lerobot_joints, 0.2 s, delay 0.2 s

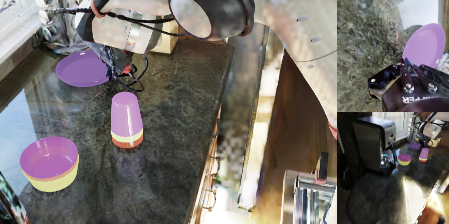R joints -2 38 -32 -105 56 156 37, 619 -397 233, 39 -16 -90, 85 -32 43, 6. Camera 188 518 883, 22 -76 -62, -96 -28 0
{"j1.pos": -2.2, "j2.pos": 38.4, "j3.pos": -31.9, "j4.pos": -104.6, "j5.pos": 56.3, "j6.pos": 156.4, "j7.pos": 37.3, "grip.pos": 7}

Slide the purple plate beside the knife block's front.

{"j1.pos": -4.5, "j2.pos": 18.8, "j3.pos": -30.7, "j4.pos": -128.5, "j5.pos": 63.1, "j6.pos": 162.4, "j7.pos": 16.9, "grip.pos": 0}
